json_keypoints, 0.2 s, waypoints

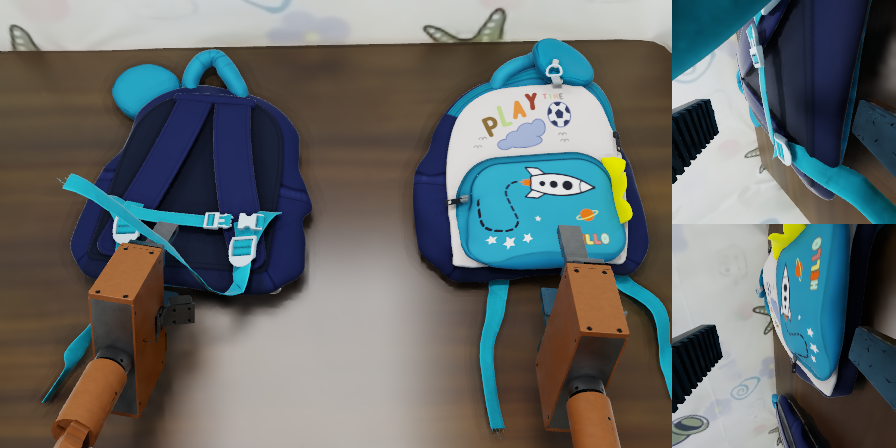R 333 -245 135, 89 -9 -44, -44 3 -90, 87. L 355 200 101, 80 -15 -58, -57 11 -81, 88. Camera 61 9 957, 37 -1 -93, -2 -100 0
{"right": {"points": [225.8, -234.6, 187.3, 356.6, -246.6, 182.8, 309.4, -243.2, 86.3]}, "left": {"points": [258.8, 218.1, 171.3, 323.7, 206.4, 57.4, 385.6, 194.6, 145.1]}}

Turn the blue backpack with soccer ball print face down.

{"right": {"points": [225.7, -234.2, 187.4, 356.6, -246.5, 182.9, 309.1, -242.8, 86.0]}, "left": {"points": [259.9, 216.3, 200.8, 326.7, 202.5, 88.2, 387.2, 192.9, 177.2]}}
